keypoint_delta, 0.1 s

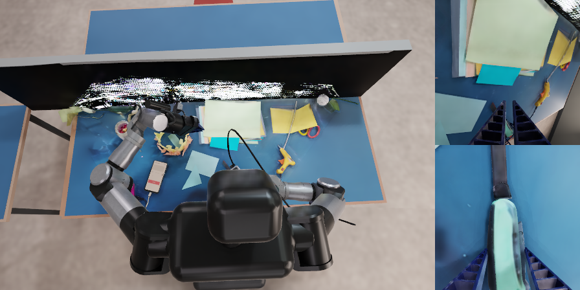R 108 1192 156, -16 96 23, 83 0 56, 48. L -84 1045 397, 61 77 19, 73 -64 24, 11. Camera 1209, -1 96 29, 100 1 0

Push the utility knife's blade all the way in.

R500500500537500525463500475 L511512503512487497522485499
